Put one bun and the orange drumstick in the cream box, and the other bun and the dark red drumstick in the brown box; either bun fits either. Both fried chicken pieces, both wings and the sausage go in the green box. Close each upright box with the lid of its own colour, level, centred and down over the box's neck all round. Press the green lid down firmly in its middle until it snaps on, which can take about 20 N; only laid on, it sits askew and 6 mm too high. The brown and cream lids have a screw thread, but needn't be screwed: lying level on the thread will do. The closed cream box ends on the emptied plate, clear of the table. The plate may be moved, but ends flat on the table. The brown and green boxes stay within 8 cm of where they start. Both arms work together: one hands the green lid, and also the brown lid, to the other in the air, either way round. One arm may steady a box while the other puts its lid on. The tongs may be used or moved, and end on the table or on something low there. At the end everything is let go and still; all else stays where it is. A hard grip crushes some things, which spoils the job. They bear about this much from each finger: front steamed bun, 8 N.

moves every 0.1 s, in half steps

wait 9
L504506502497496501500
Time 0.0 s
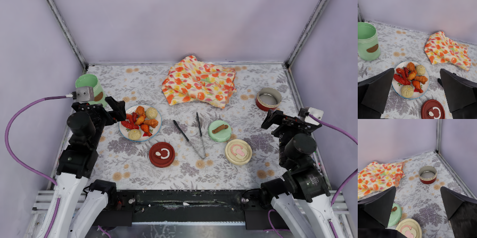C559 R586660353524501597596514476087 L437658365506513599596473498087

L507512504497494501500
L516526508492486503500
L516538512488476501500
L518554518484462501471
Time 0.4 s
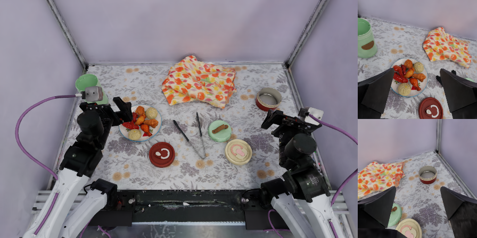C559 R586660353524501597596514476087 L442661365506517598597475498087

L514564522481450502471
L508566524481442502480
L504562524483438503500
L498550521487436500500
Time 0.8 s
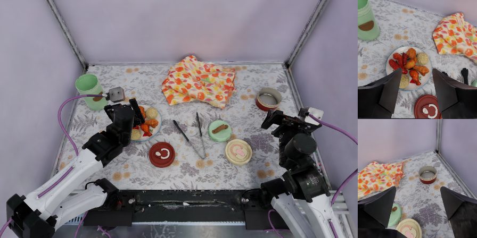C559 R586660353524501597596514476087 L451678369487534593597484519058

L501534521491438496500
L506526519493440492500
L509532518493440492500
L514544516487442494500
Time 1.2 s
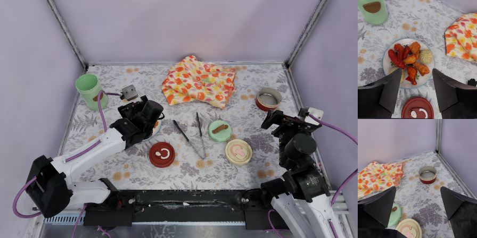C559 R586660353524501597596514476087 L457687373466543584589486543058

L514552511485442495500
L512550508484444497500
L509548504486446497500
L510548503483446498500
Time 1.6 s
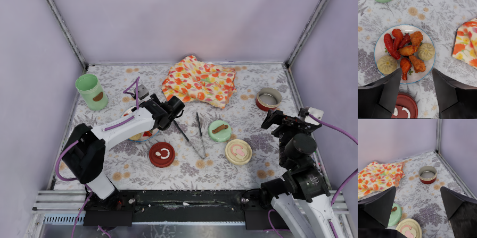C559 R586660353524501597596514476087 L463697378449553568575490565058

L511550501483448498500
L504532493487462500500
L502530487485466499500
L496524485483468498500
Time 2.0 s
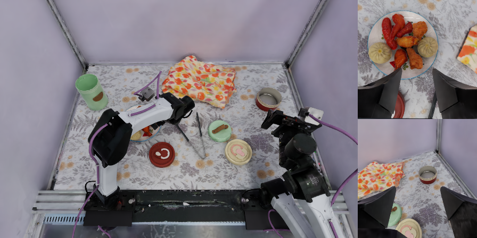C559 R586660353524501597596514476087 L468705380440559554562492578058

L505522494483470498500
L497520492486474502500
L488516488485478504500
L484508488487480505500
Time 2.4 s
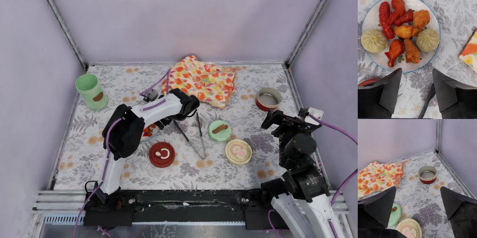C559 R586660353524501597596514476087 L472711380437563544553495584058

L486504491488482503500
L486504491488484505500
L485506490488484505500
L483500489490488506500
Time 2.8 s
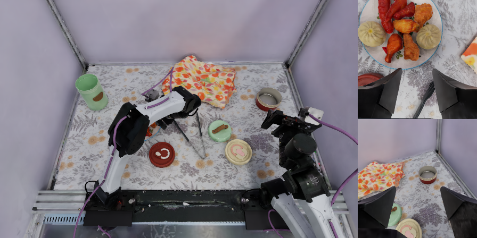C559 R586660353524501597596514476087 L474713381436566538548496588058

L482498491490488506500
L482498491490488506500
L483496494490488506500
L479494492491492509500
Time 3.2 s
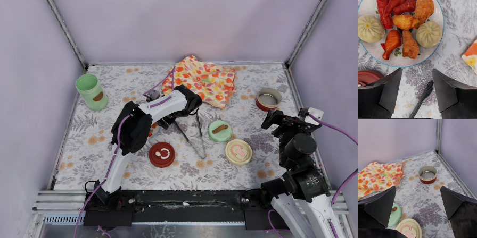C559 R586660353524501597596514476087 L475715381435567535545497589058

L477490489491494509500
L475486488493494510500
L476486490494496508500
L476486490494496508500
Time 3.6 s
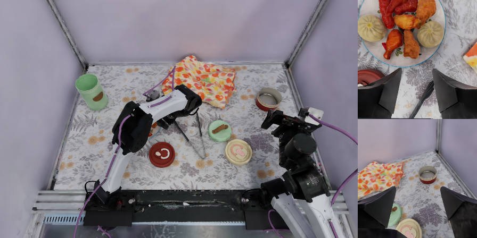C559 R586660353524501597596514476087 L474715381434568533544498590058

L478488491494496508500
L483490494496498507500
L489492495
L495498496
